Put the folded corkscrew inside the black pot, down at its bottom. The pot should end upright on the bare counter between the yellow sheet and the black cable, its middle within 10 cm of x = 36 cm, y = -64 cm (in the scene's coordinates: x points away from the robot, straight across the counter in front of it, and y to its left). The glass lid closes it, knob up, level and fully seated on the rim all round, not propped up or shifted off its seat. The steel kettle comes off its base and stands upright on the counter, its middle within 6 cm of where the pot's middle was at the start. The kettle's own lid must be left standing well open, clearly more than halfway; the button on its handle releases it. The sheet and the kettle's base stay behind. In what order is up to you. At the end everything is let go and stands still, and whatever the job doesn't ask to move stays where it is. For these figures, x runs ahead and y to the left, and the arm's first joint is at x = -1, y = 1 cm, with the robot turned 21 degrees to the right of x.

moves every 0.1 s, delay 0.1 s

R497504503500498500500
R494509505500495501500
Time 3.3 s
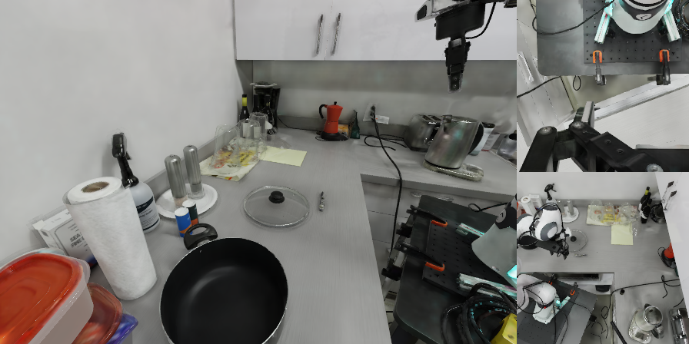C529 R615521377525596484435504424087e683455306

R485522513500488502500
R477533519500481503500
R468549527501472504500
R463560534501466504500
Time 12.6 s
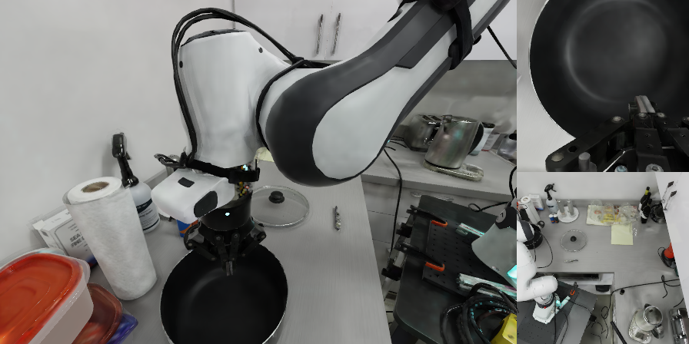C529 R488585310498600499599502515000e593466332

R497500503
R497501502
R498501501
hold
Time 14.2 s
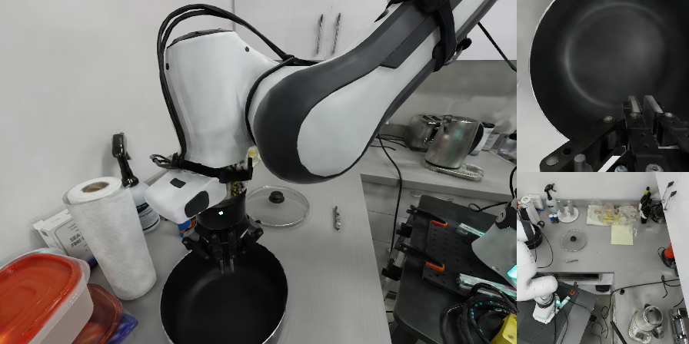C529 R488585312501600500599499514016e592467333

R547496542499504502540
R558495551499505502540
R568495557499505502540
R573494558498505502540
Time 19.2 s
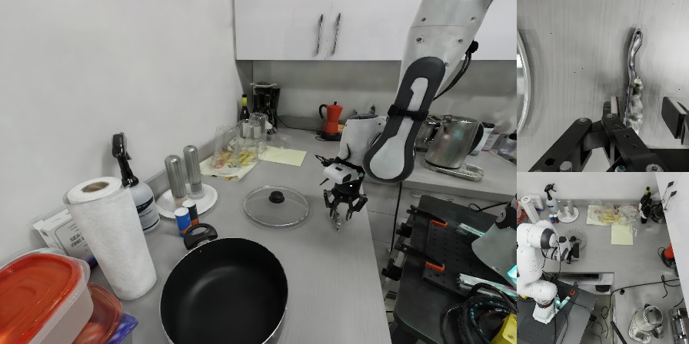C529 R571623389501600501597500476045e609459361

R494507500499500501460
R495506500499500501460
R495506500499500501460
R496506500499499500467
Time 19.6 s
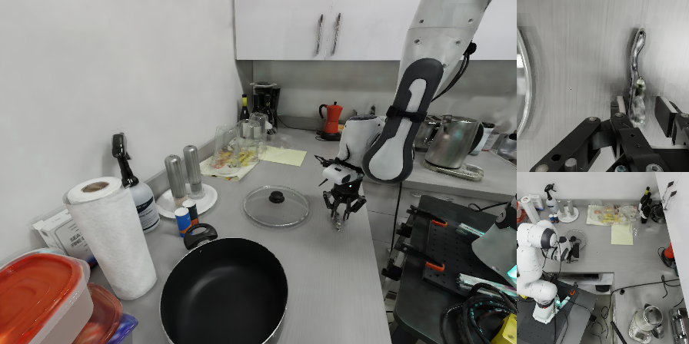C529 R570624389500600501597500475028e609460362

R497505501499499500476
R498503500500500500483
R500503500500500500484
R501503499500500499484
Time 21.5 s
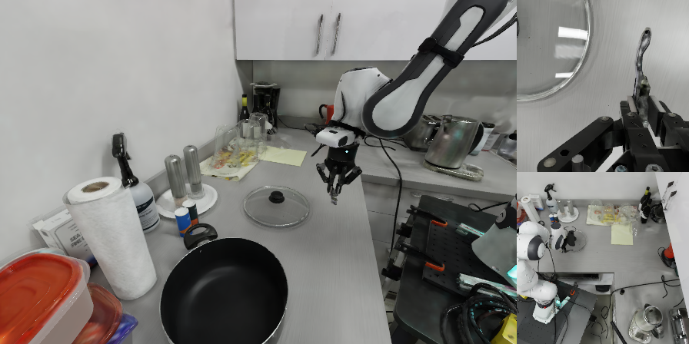C529 R558593383498600499599501485016e629446346

R449474437501495498490
R445486439501496498490
R442492441501497497490
R440496444502497497490
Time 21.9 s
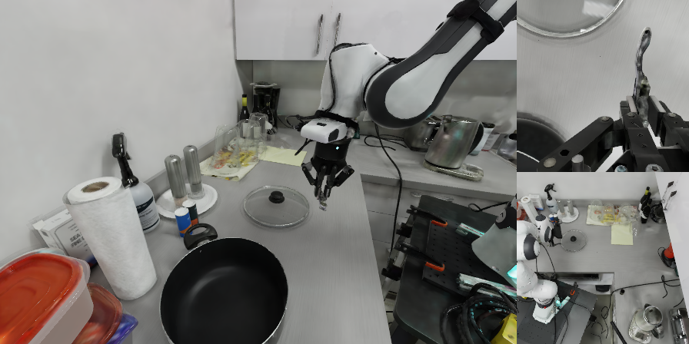C529 R541584363497600498600503493016e630446341

R438498446502496497490
R436499446502495497490
R436500447503495497490
R435500447503495497490
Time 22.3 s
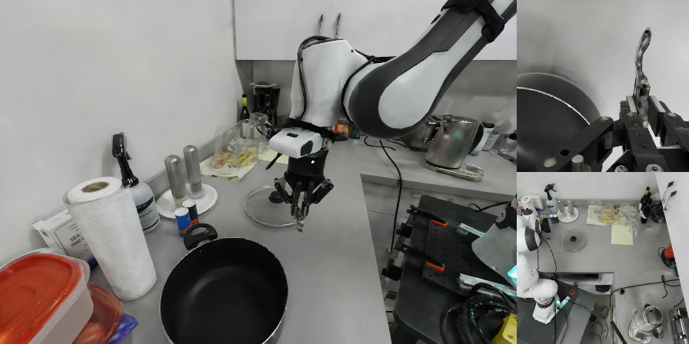C529 R522584344497600497600503501016e618450341

R434501448503495497490
R434501448504494497490
R433501449504494498490
R440501456504495498490
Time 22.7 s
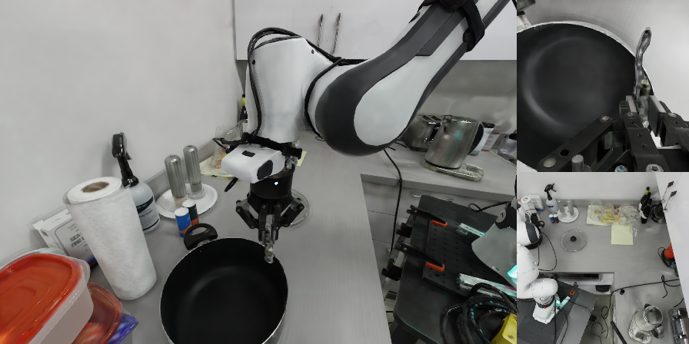C529 R503585325498600496600502509016e604457340

R446501462505496498490
R460500476505498498490
R471498486505500498490
R483496496505501499490
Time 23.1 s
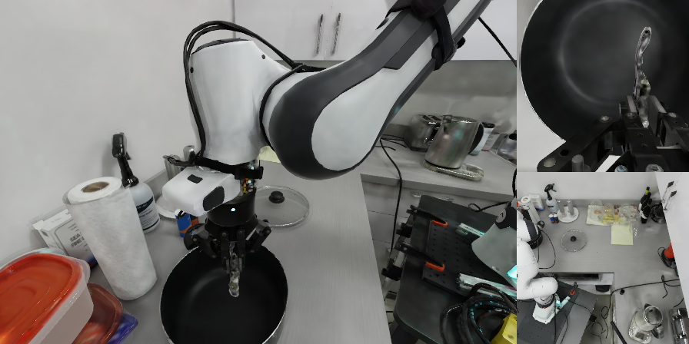C529 R489587312499600495599502516016e593466337

R491494503506502499490
R497492505506502499490
R501492505506502499490
R502491505506502499490
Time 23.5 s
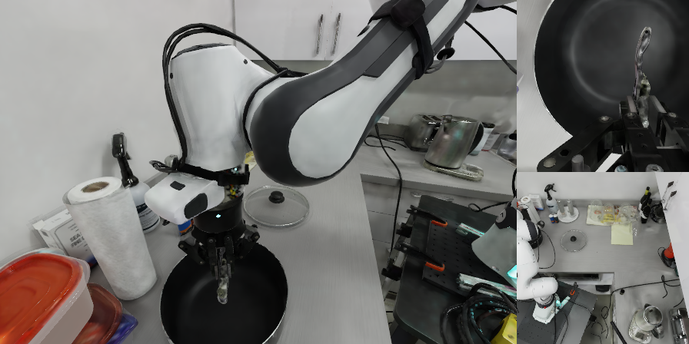C529 R485588311499600495599502516016e590470337

R503492505506502499490
R502492503505502499490
R502494503503501500490
R502495503
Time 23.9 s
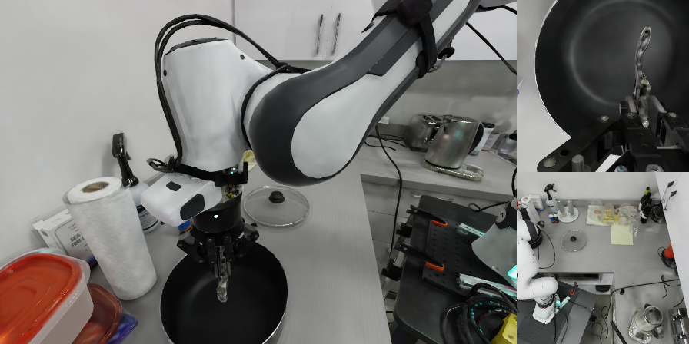C529 R485587311500600498599500515016e590470336

R502497504
R503498504
R503499502
R503500500
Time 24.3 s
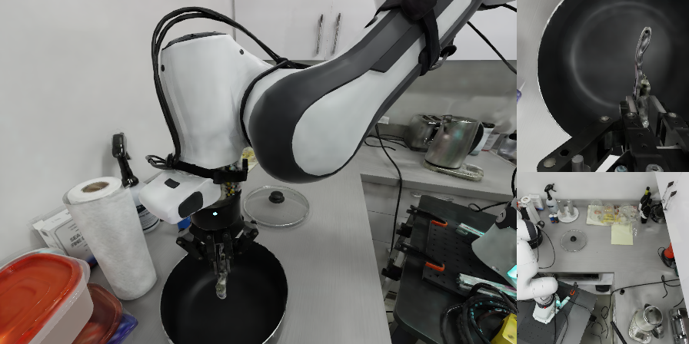C529 R485586312500600500599500514016e590469336

R503500499
R503501499
R502500500
hold
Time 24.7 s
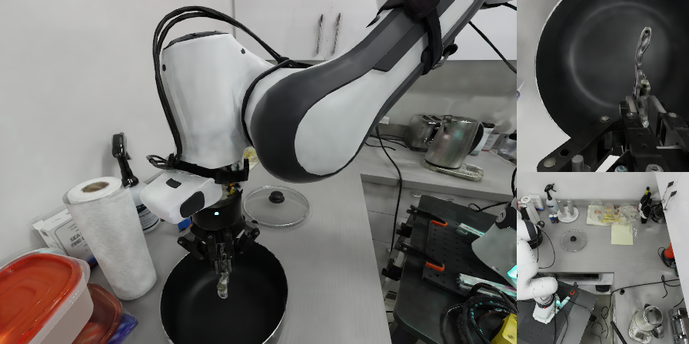C529 R486586312500600500599500515016e590469336

hold
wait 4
R499506499
R499511499
R498526499
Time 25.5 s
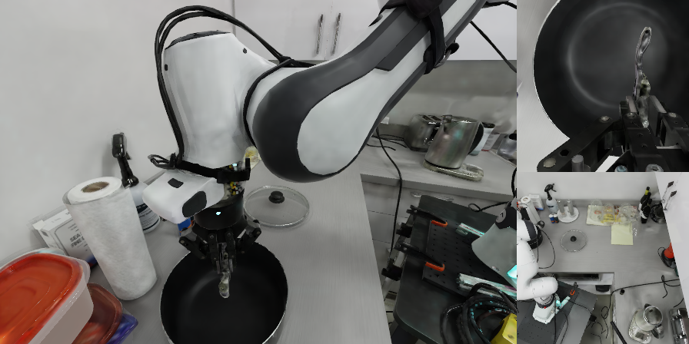C529 R486586312500600500599500515016e590469336

R497540499
R496557499
R494568498
R493572497
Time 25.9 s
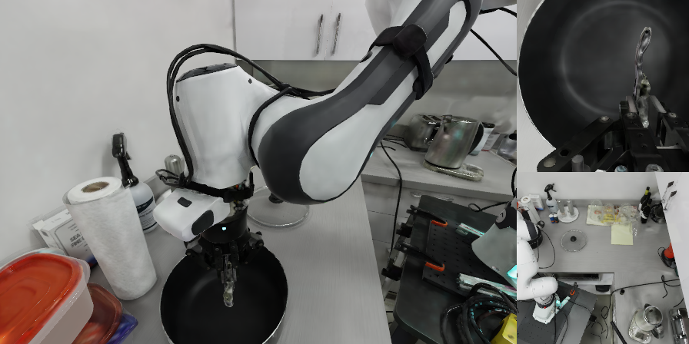C529 R487595312500600500599500515016e588472336

R492572497
R491561497
R489550497
R487537497
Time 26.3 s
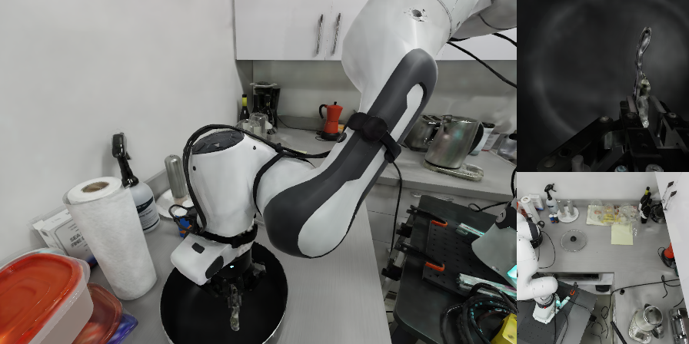C529 R489614313501600499599499516016e582480336

R487528497
R487518497
R488512497
R489508497501501501518
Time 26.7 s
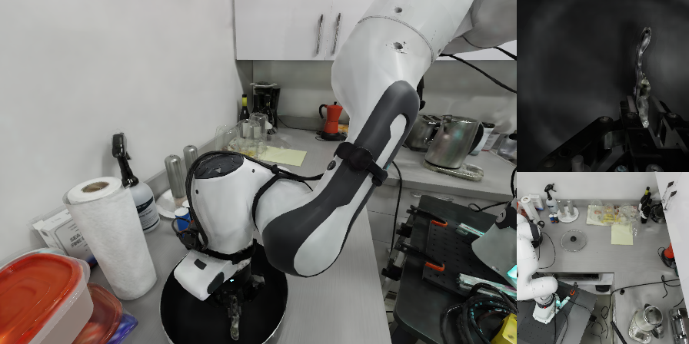C529 R488621312501600499599499516016e579485336

R490506497501501501518
R491507497501501501518
R493507498501501500511
R496507499
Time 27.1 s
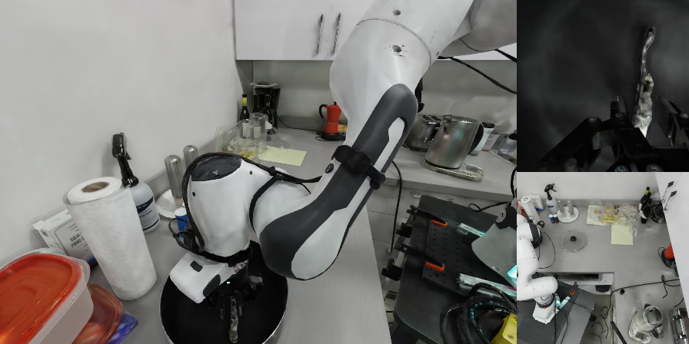C529 R486622312500600500599500515033e578487335

R498505500
R500502501
hold
R501497501
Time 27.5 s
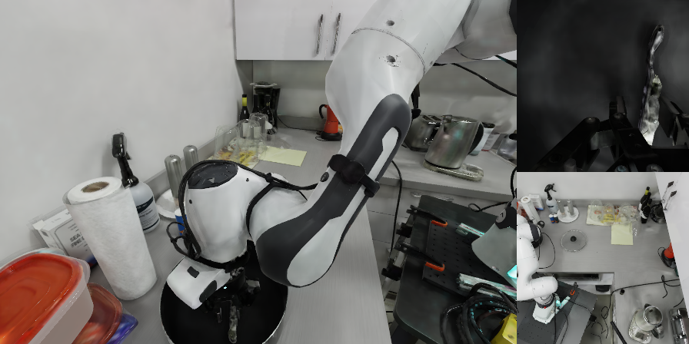C529 R485624311500600500599500514035e577489335

R502497501
R503498500
R503498500
R503492500
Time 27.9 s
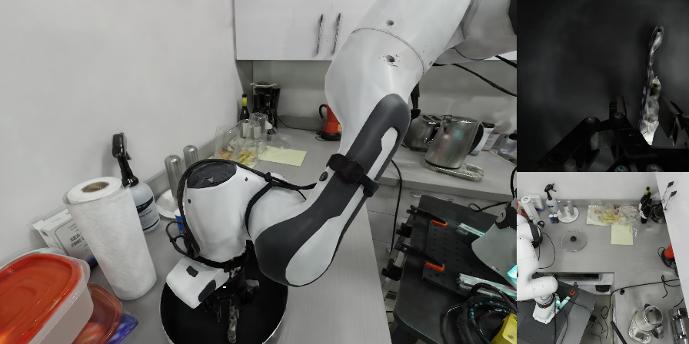C529 R485624312500600500599500514035e577489335

R502486500
R502469500
R502454499
R504433498
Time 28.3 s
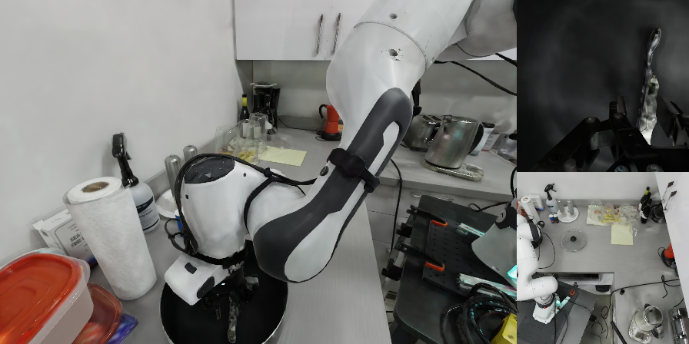C529 R484620312500600501599500514035e578487335

R506418498
R521413501498500499520
R535414504497501499520
R562438509496500499517
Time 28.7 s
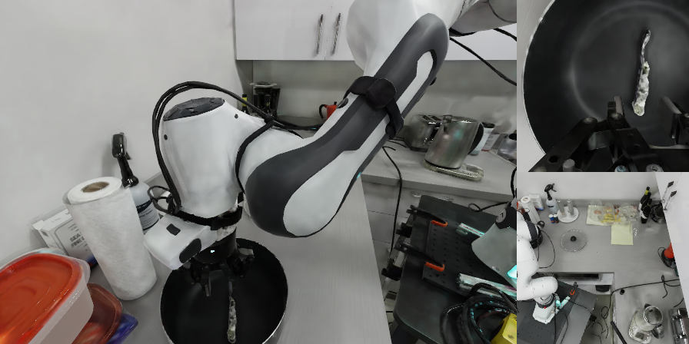C529 R483598312499600503599501515042e585476335

R583461513496500499508
R589484514497499498500
R585496513497498500500
R566500509497498501500
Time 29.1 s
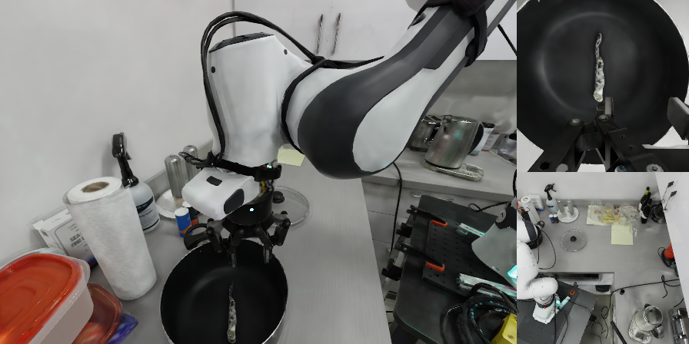C529 R500586316501600503599498513055e599461337

R549499505496498502500
R531497502496498502500
R518496499496498502500
R510496498496498502500
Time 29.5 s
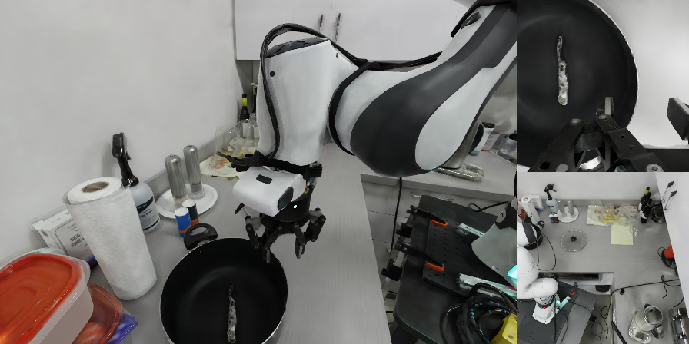C529 R513586319502600504599497513055e607455337

R506497497496498502500
R504498497495498502500
R504498497495498502500
R504498498497498502500
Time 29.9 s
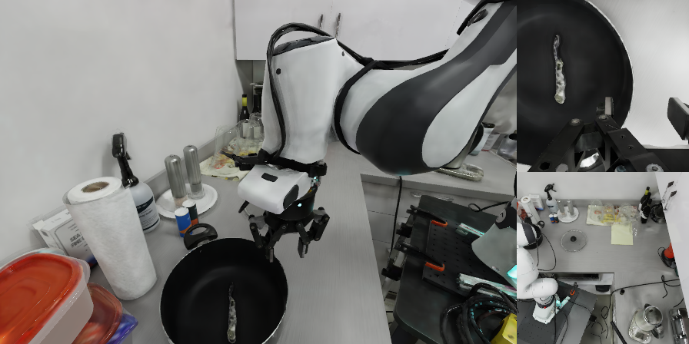C529 R514586318502600502599498513055e609454337

R503498499
R502498499
R501499498
hold
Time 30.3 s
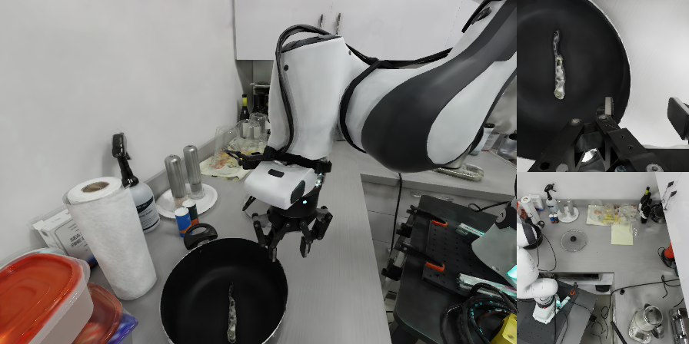C529 R515585318500600500599500515055e610453337

hold
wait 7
R498505500500500500495
R498509500500500500495
R498521500
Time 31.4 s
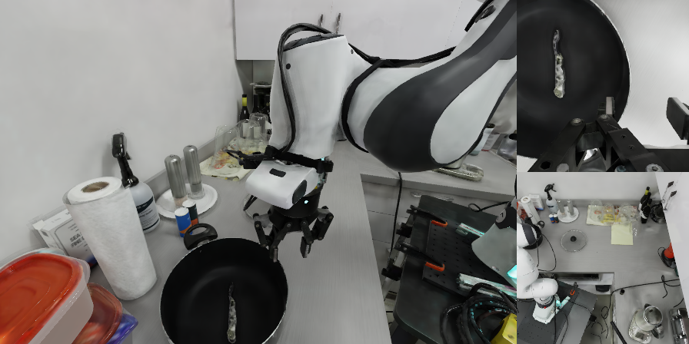C529 R515585318500600500599500515052e610453337

R498532501
R499542502
R498549503
R498546503
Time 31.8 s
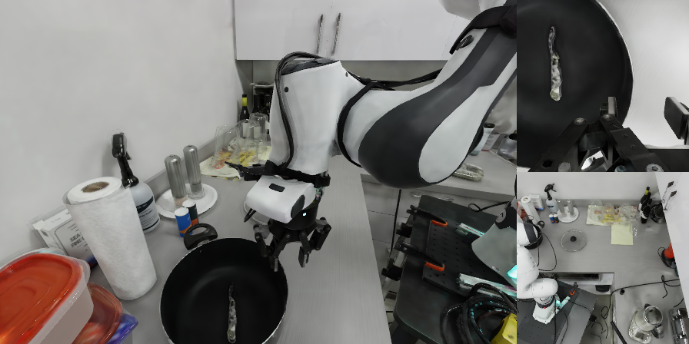C529 R515593318500600498599500515050e606456338

R497541501
R496531500
R495522499
R494513500503501501500
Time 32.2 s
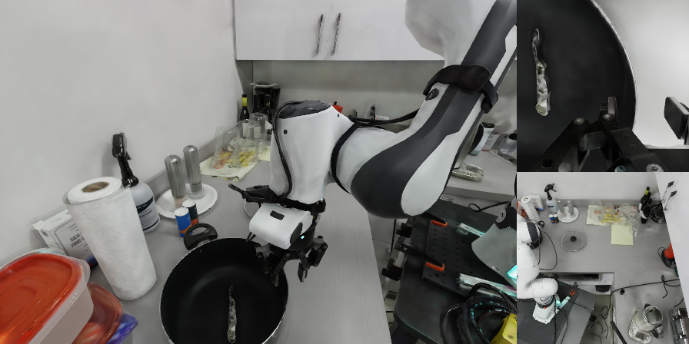C529 R516604318501600498599500516050e600461340

R494507500503501501500
R494503501503501501460
R494502501503501501460
R494502501503501500460
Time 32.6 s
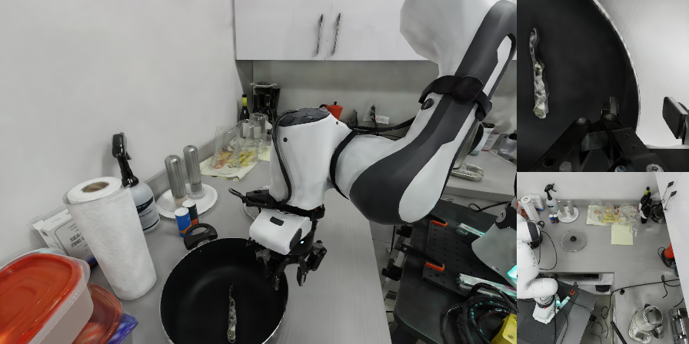C529 R516606318500600497599500516042e598462340

R495503501503501500463
R496503501503501500471
R498503500502501500481
R499502500501501499490
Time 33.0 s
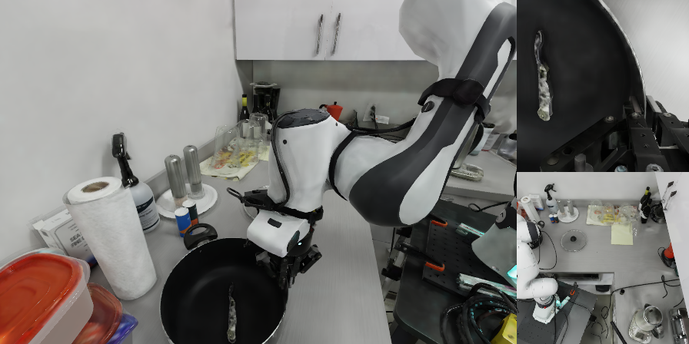C529 R515606318499600499599501515007e598462339

R501502501
R502502501
R502502501
R501502501
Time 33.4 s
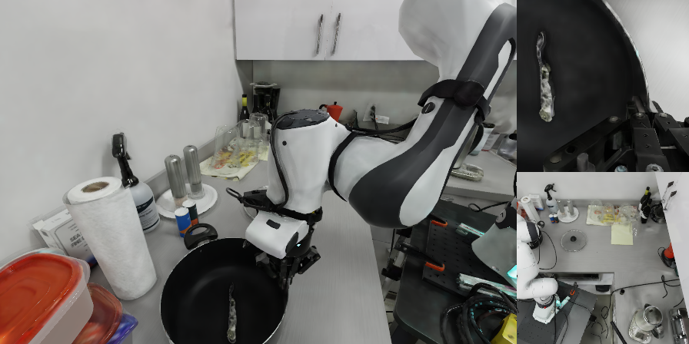C529 R515606318499600500599501515004e597462339

R501502501
R501502501
R501502501
R501497501500500501496
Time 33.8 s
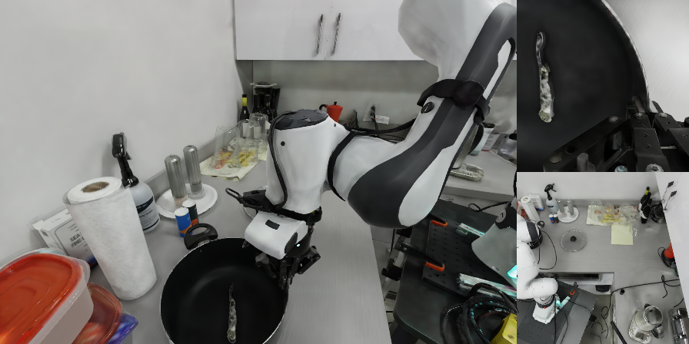C529 R515606318500600500599500514004e597462339

R501492501499500502496
R502477502499501504496
R502463503499502506496
R507442513499510506496
R513422522499517506496
R524415540500524505495
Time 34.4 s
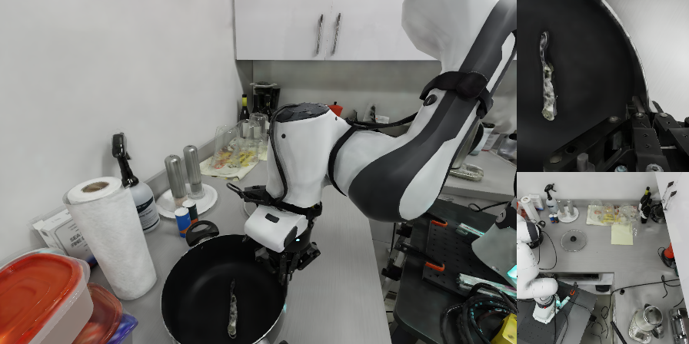C529 R515603320500600500600500510004e600460339

R532413554500527506495
R541428566501528506495
R547445574501527506495
R550461578501527506495
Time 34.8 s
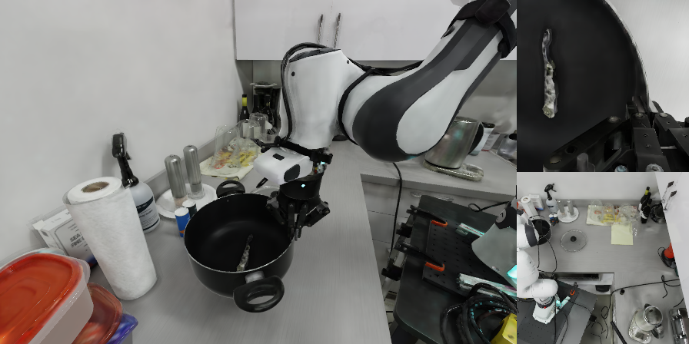C529 R522587336500600501599500484004e615451340

R550470577501526506495
R547473576501526506495
R543473574501525507495
R539472574502525508495
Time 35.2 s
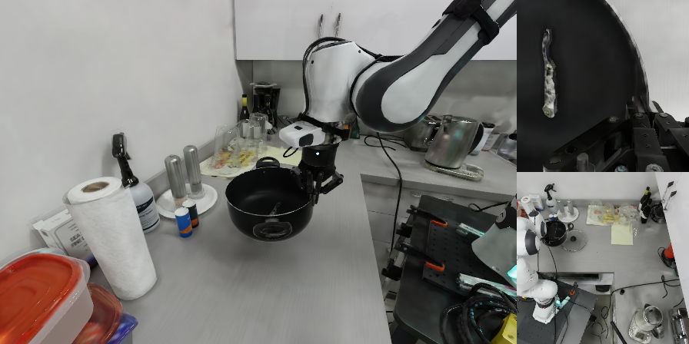C529 R537584361503600501591498458004e626447342

R537472574502525508495
R536472574502525509495
R536473574503525509495
R535474574503526508495
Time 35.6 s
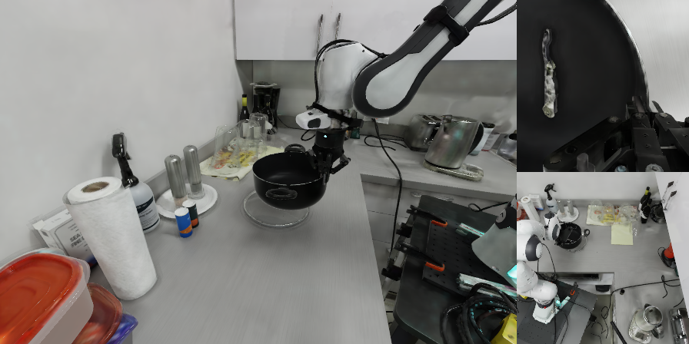C529 R551583386503600501577498436004e631445345

R535475575503526508495
R534475576504527508495
R531475579504527507495
R529476581504528507495
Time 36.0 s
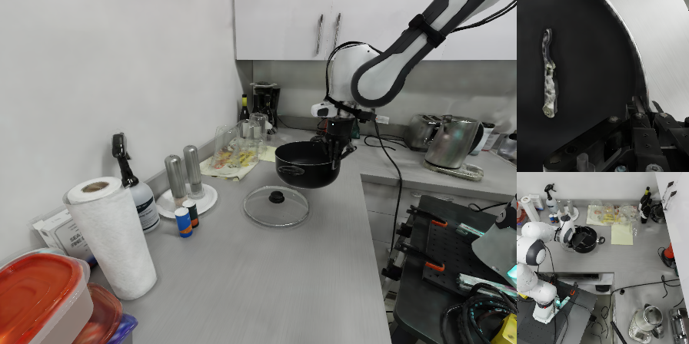C529 R565583409503600501557499418004e634445349

R527479583504528506495
R527481584504528505495
R527482584503529505495
R526483584503529505495
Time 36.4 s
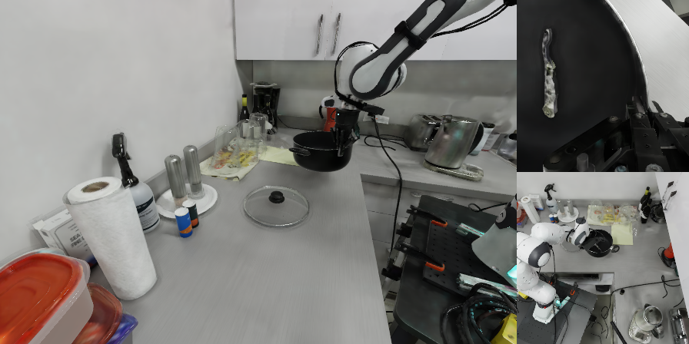C529 R578582432503600503531502405004e634447355

R526483585503529505495
R526483586503529505495
R526483588503529505495
R526484589503529505495
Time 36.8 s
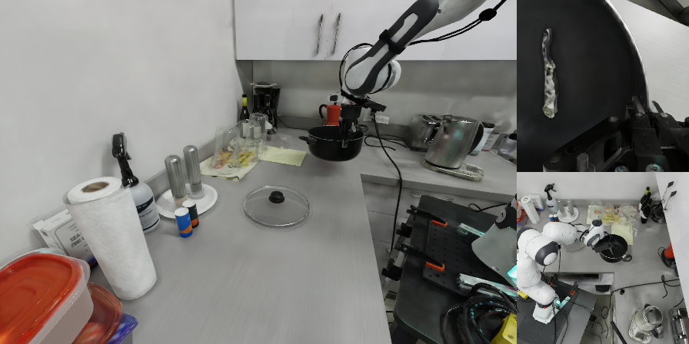C529 R591582456504600503501503400004e631452366

R526485590503529504495
R522496583503528504495
R518507577504526504495
R509521559503518504495
